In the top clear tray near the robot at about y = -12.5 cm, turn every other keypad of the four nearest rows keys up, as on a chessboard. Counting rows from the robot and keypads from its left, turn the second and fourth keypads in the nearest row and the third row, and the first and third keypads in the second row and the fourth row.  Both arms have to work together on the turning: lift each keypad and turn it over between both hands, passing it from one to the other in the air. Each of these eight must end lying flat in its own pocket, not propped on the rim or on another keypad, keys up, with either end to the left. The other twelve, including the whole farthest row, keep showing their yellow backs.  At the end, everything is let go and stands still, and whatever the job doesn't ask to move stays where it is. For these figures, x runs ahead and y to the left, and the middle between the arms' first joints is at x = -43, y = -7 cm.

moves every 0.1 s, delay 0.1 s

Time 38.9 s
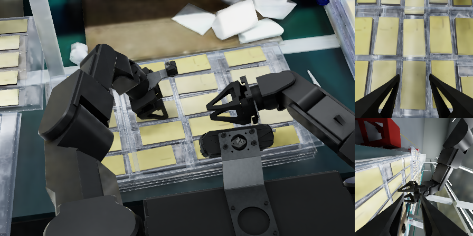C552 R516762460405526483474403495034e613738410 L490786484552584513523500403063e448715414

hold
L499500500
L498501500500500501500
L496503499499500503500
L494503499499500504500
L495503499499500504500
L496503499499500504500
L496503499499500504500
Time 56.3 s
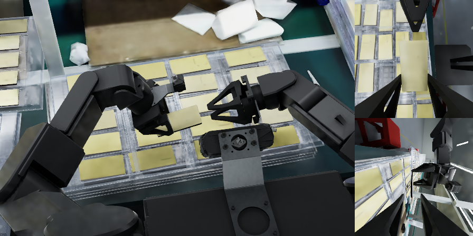C552 R516762460405527484474404495034e613739410 L495768457553584509517500402053e425732392

R477503499502497502500
R481501499
R487500502502499500500
R488498502
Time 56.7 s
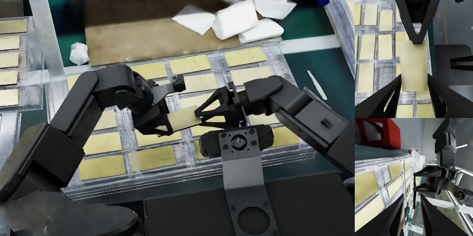C552 R509766458405526481475403493034e608741411 L495768457553584509517500402053e425732392

R487496501
R490495502
R494495503502500501465
R497494504502500500465
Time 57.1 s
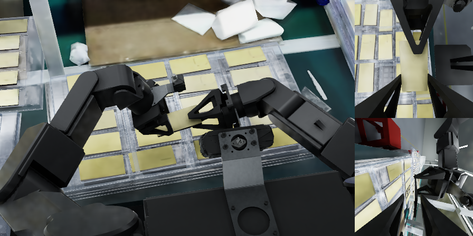C552 R506766458405526481475403492021e606741412 L495768457553584509517500402053e425732392

R498494503501500500479
R499495503501500500495
R499495502501500500495
R499496502501500500495
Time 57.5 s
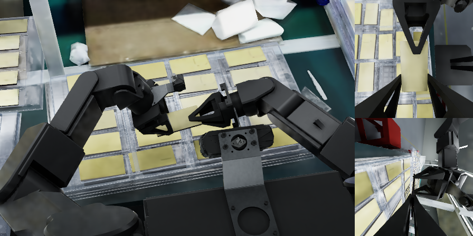C552 R505766458405526481475403492005e605741412 L495768457553584510518500402053e425732392

R499496502 L500500500500500500540
R499496502 L500500500500500500540
R500496501 L500500500500500500532
L500500500500499500512
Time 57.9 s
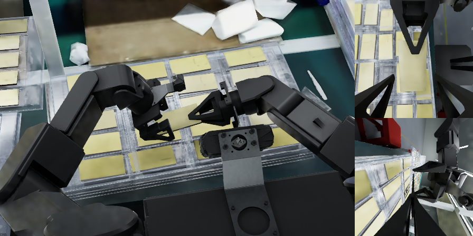C552 R505765459405526481475404491004e605741413 L495768457553584510518500402093e425732392

hold
hold
hold
hold
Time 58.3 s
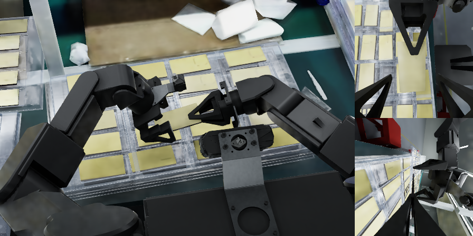C552 R505766459405527481473404500004e605740413 L495768457554584510518500402096e425732392

R500500500479506496496 L500500500500500498500
R500500500457511492496 L500499500501499497500
R498494499455512492496 L500500500502498497500
R497487504456514493496 L500499499503499496500
R495486503456513494496 L498499499502498496500
